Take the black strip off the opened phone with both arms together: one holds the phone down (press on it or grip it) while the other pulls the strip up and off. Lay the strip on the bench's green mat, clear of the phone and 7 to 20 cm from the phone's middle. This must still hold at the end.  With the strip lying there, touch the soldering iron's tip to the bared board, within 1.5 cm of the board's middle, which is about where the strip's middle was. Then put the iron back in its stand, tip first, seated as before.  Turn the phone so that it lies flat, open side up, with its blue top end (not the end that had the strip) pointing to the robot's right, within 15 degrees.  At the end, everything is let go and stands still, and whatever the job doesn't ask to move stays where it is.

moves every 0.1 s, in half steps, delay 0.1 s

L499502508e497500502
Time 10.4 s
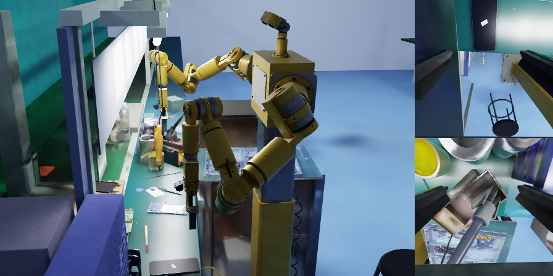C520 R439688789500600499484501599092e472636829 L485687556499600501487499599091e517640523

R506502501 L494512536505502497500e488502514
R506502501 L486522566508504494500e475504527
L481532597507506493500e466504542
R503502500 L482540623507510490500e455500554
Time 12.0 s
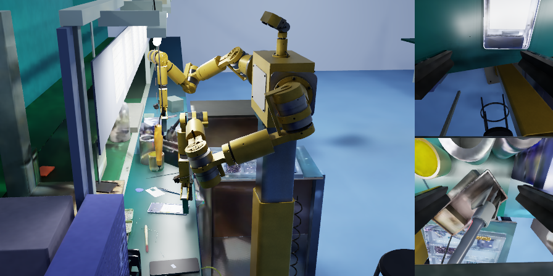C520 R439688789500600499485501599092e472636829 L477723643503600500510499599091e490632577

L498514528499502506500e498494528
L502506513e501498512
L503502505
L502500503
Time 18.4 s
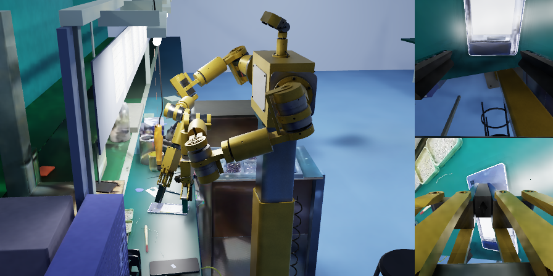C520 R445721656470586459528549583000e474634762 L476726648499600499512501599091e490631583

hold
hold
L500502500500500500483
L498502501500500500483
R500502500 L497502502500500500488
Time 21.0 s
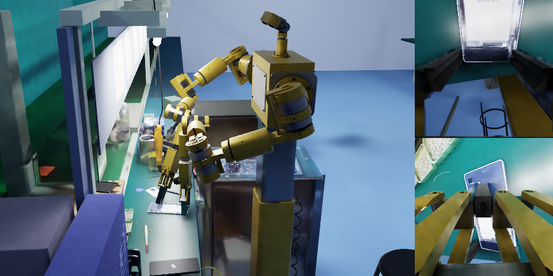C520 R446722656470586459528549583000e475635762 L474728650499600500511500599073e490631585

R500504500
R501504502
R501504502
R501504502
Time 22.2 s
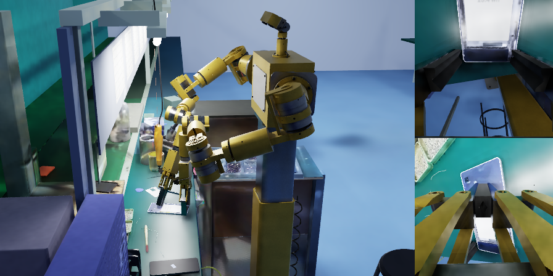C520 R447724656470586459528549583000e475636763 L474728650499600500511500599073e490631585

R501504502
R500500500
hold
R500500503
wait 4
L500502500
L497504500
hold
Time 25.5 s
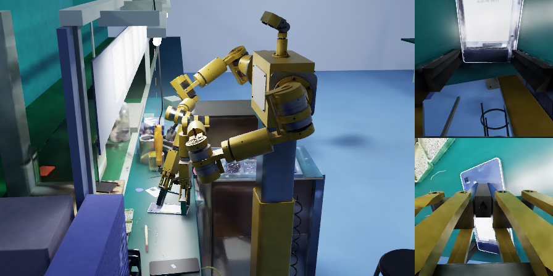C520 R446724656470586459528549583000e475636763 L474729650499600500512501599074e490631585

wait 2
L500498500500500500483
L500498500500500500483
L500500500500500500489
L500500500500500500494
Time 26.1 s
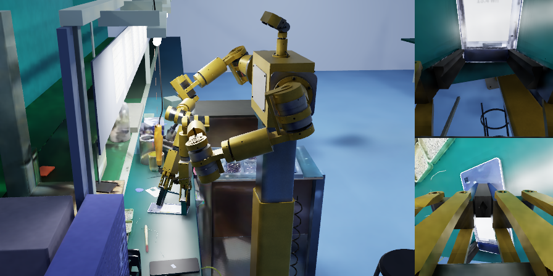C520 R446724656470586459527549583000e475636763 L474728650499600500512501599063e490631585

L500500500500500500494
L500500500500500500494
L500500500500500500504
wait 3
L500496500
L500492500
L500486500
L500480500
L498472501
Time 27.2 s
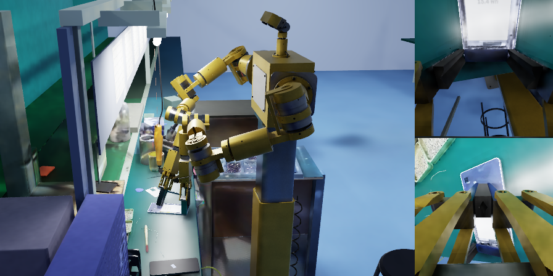C520 R446724656470586459527549583000e475636763 L475726650499600500512501599063e490630585

L498466501
L497480502
L497494502
hold
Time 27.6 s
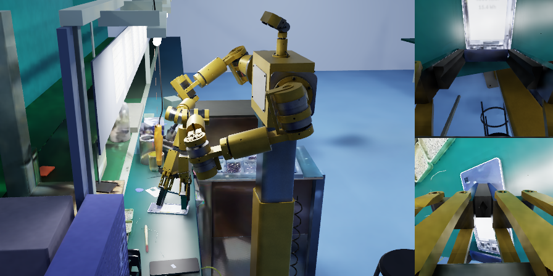C520 R446724656470586459527549583000e475636763 L474721650499600500512501599063e489628584

hold
L498508470e501508470
L501524404e506522405
L508534352e517530358
L511528370e522522379
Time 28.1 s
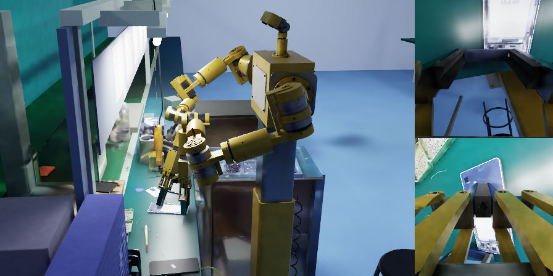C520 R446724656470586459527549583000e475636763 L475724638499600500512500599063e490630574

L506512437e512508445
L500502483
hold
hold
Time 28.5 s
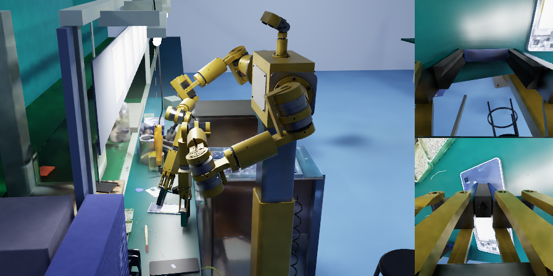C520 R446724656470586459527549583000e475636763 L476727625499600499511501599063e492632561

hold
R500498500 L501508502
R501494502 L500516500
R502486503 L502516499
R502482503 L502512499
R503480505500500500514 L500506500
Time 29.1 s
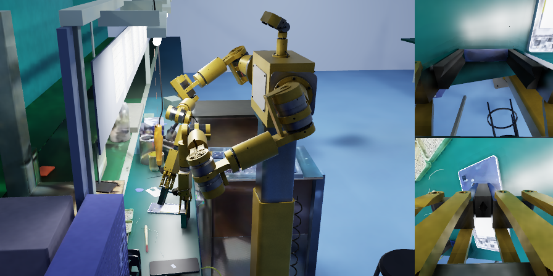C520 R448723657471586459528549583000e475636764 L476729626499600500511500599063e493633561

R502478506500500500510
R500484503498500501508
R500486503498500501512 L502500499499500498514
R501486504500500500512 L500500500499500498513
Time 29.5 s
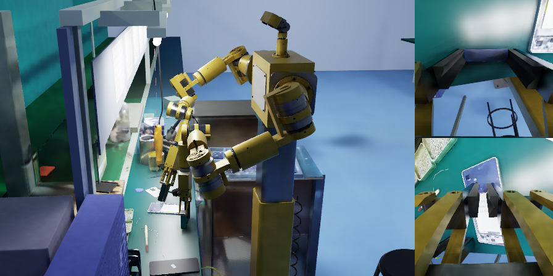C520 R449720658471586459528549583011e473634765 L476729625499600500511500599065e493634561

R500484503500500500509 L498500501500500500510
R502480503500500500515 L500494500500500500510
R503478505500500500514 L502488499500500500509
R502476503498500501522 L500482500500500500514
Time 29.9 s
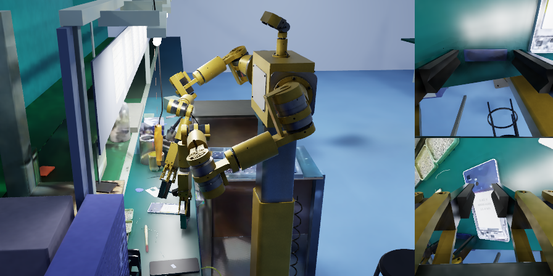C520 R449717660471587459528548583029e472633766 L476729626499600499512501599079e492633561

R501478504498500501515 L500478500500500500509
R501480504501500502521 L498478501500500500506
R501482504501500502514 L498480501
R502488499500498500509 L498488501
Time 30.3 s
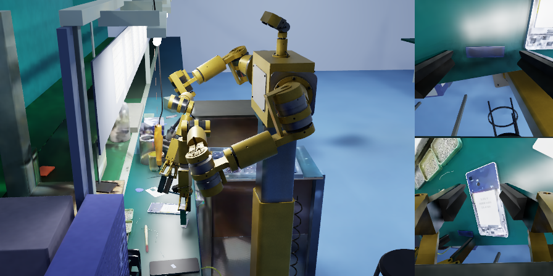C520 R450713661470586460528548583054e471631767 L476725626499600499512501599089e492632561

R499496498
hold
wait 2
R502494506e497496502
R505480521506498501500e491486509
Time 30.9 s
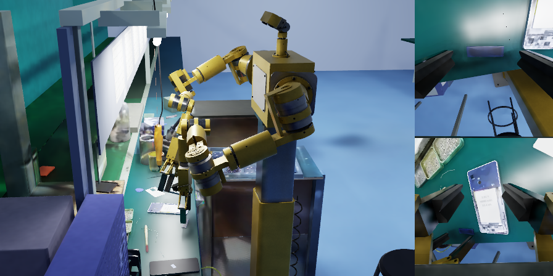C520 R450712661471587459527548583058e470630767 L476724626499600499512501599089e491631561

R508464543511494502500e482472513
R512446565515490504500e475456523
R510434591520486508500e469444529
R511426615526484509500e468434535
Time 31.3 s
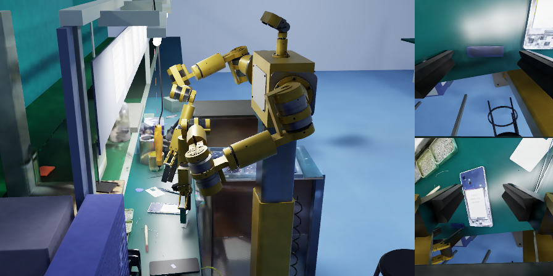C520 R454704673472590467522540589058e467623770 L476724626499600499512501599089e491631561

R508422642531482512500e469424539
R502418665536482516500e472420544
R494412681540482518500e478418545
R486410687542482522500e484418546
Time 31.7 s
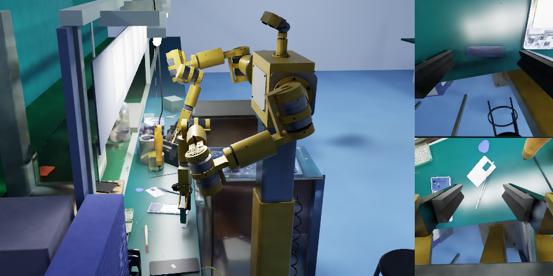C520 R457688706467593487507516598058e461608779 L476724626499600499512501599089e491631561

R477408688542484524500e489420547
R471406680539486524500e494428546
R468410662536490523500e498438543
R473420635532492521500e502448533
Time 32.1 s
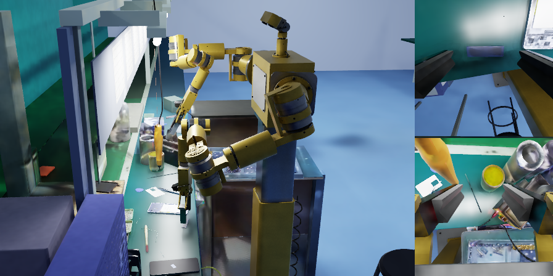C520 R453669747452587512495484599058e459593788 L476724626499600499512501599089e491631561

R479436598523494515500e503462525
R485462555511498509500e503478518
R494486519e500492507
R500498503
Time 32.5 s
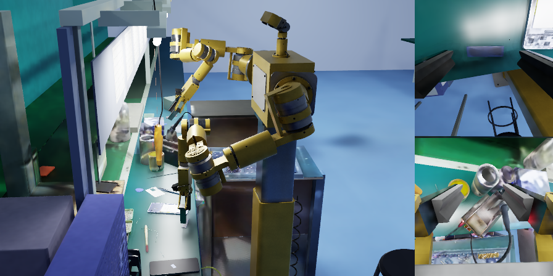C520 R449658765443579522495469595058e459586793 L476724626499600499512501599089e491631561

hold
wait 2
R502506516499508496500e500496517
R510522552496528483500e502486562
R522536583485554472500e511478615
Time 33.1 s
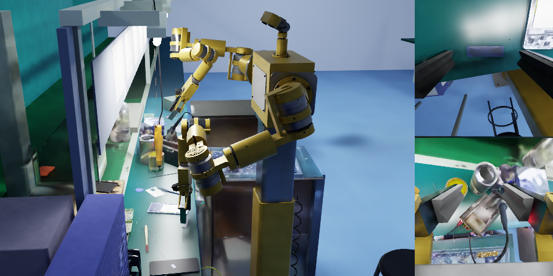C520 R450660768447581525498470595058e459585798 L476724626499600499512501599089e491631561

R530538587475572464500e526478651
R533530567466578465500e540482656
R525518541464570474500e546490634
R509506520476546483500e535496588
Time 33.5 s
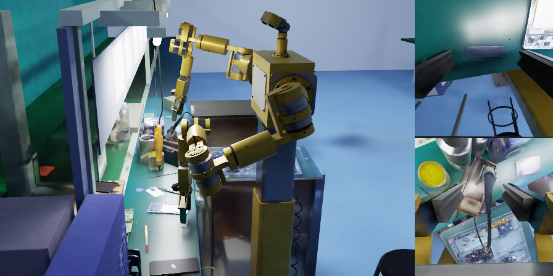C520 R457668781483596523539485591058e464582823 L476724626499600499512501599089e491631561

R501500509491520494500e515500536
R498500504
hold
hold
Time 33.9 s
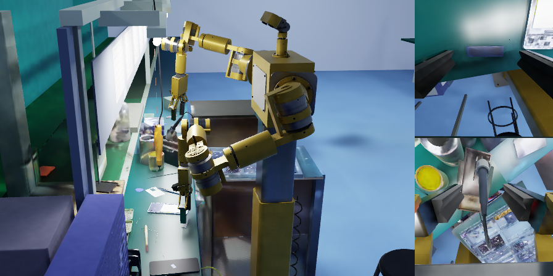C520 R457668783491598518552489585058e468581832 L476724626499600499512501599089e491631561

hold
L496502505e499500506
L487506516e495498521
L477510533499500498500e492496540
L469512549e490496559
L462514561500500497500e491494570
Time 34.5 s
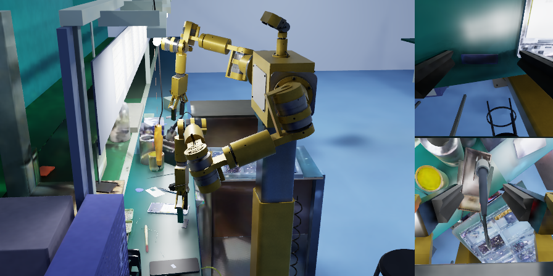C520 R457668783491598518552489585058e468581832 L472725630500600499511501599089e490630567

L460512565e492490579
L457508567e496488584
L459506566e501486585
L464502563500500503500e504486578
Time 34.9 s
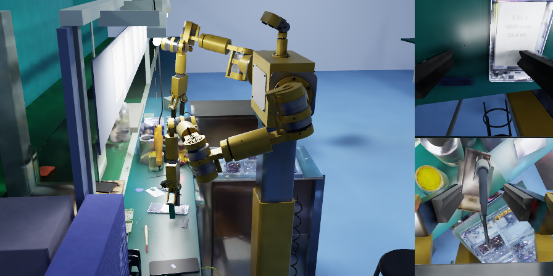C520 R457668783491598518552489585058e468581832 L463728643502600499511501599089e489628582

L468500552e506486567
L477498541501500502500e506490550
L486496525e504494527
L495498511e503498510
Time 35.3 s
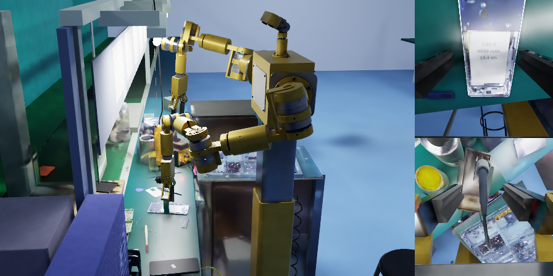C520 R457668783491598518552489585058e468581832 L457728652500600499511501599089e490626595

hold
hold
hold
hold
R500512503500500500485
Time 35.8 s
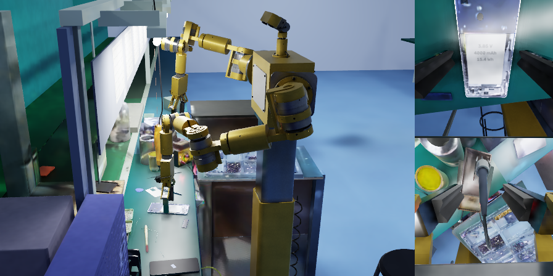C520 R457668783491598518552489585058e468581833 L456728653500600499511501599089e490626596

R499522506500498500485
R499526508499498498490
R497528507
R500528507500500500489
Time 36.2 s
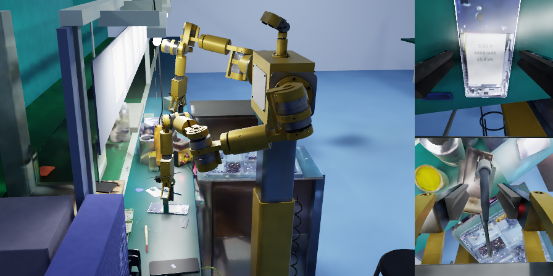C520 R456672784490598517551490586043e468583834 L456728653500600499511501599089e490626596

R500528507500500500489
R499528506500500500493
R500528507
R501516504
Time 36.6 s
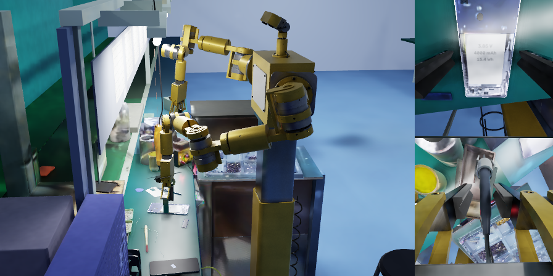C520 R456678785490598517551490586032e468586835 L456728653500600499511501599089e490626596

R501506502502500499475
R500502500502500499475
R500500500500500500485
R500500500500500500491e502490503
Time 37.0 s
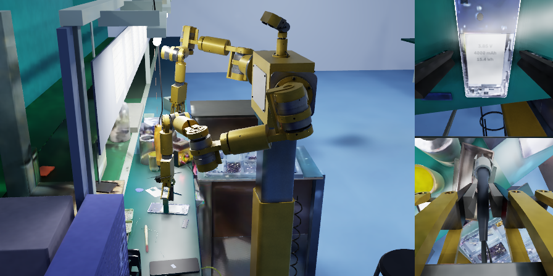C520 R456679786490598518551490585017e468586835 L456728653500600499511501599089e490626596

R501500502500500500491
R498498501500500500491
R502494499
R503490498
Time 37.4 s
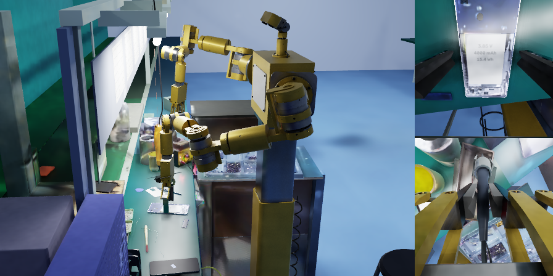C520 R456679786491598518551490586017e468585835 L456728653500600499511501599089e490626596

R510476490
R520464483
R526450474
R530442469
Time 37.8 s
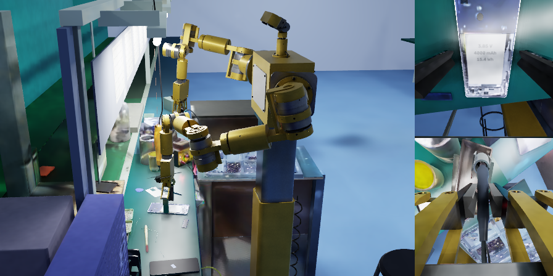C520 R460674784492598518551489585017e468583833 L456728653500600499511501599089e490626596

R530440466
R531438468
R526448471
R520458476
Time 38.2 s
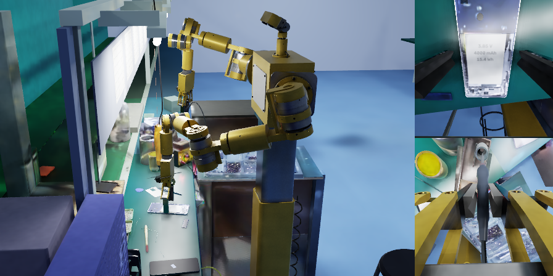C520 R467662778492598518551489585017e467576826 L456728653500600499511501599089e490626596

R511476487e505472487
R501494494e506482498
hold
hold
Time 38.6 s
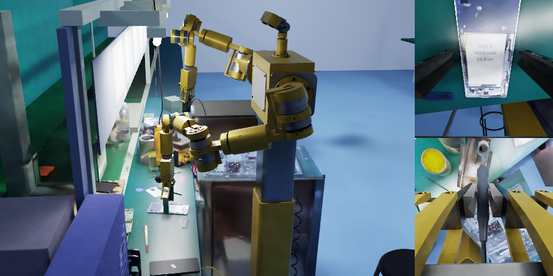C520 R469657775491598518551489585017e467572823 L456728653500600499511501599089e490626596

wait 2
R499506488501492502490e495500486
R496524456504472502490e482506447
R503546417507448500490e469516402
R517562390509432499490e469528370
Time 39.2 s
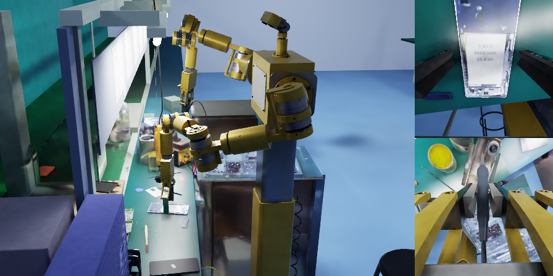C520 R468660769487598518538488592017e465572816 L456728653500600499511501599089e490626596

R535566380506428498490e476538363
R547560393503438498490e489538380
R541540429502460496490e498528421
R519516472502484499490e500512466
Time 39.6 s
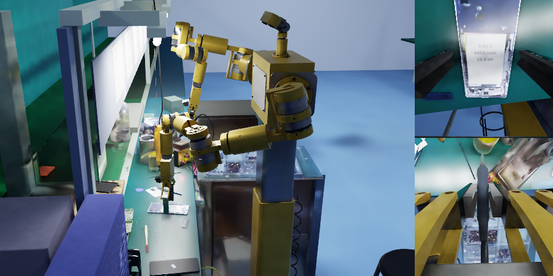C520 R474672746480597513492485599017e461578793 L456728653500600499511501599089e490626596

R504504495
R503502500
hold
hold
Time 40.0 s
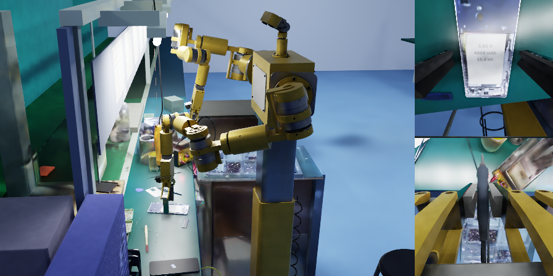C520 R475674744480597513488485598017e461580789 L456728653500600499511501599089e490626596

hold
R500510476496498498490e499510491
R505538413488494496490e498532462
R516570339477488495490e501560426
